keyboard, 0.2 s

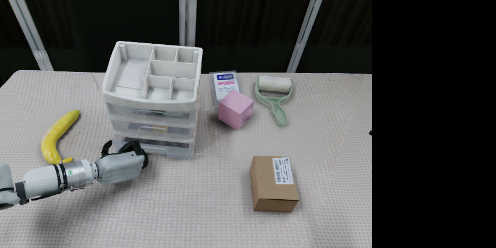R 390 534 334, -52 74 42, -2 -50 86, 106, tips -23 66 141, -31 158 141, -33 83 87, -45 85 69, -60 80 59. L -147 676 463, -5 39 92, 94 32 -8, 74, tips -10 81 134, 6 142 149, 14 81 85, 30 86 76, 47 83 69. Camera 714, 1 78 63, 100 -1 0

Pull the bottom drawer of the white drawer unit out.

L> a5 s41 x45
